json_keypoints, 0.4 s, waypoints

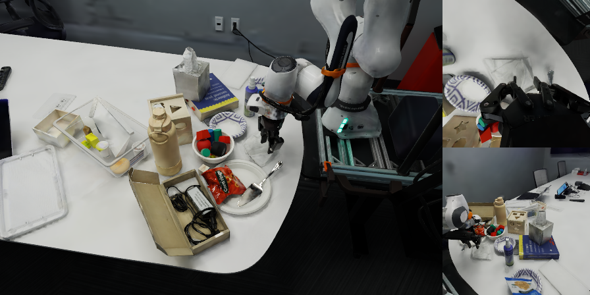R 276 189 59, 2 -1 -100, -53 85 -2, 50. Camera 319 928 857, 11 -66 -74, -99 -16 0
{"arm": {"points": [273.3, 189.5, 178.9, 294.4, 158.9, 59.5, 257.2, 218.6, 58.4]}}

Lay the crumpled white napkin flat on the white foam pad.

{"arm": {"points": [278.5, 189.8, 141.1, 297.3, 160.0, 21.2, 260.9, 219.7, 21.0]}}
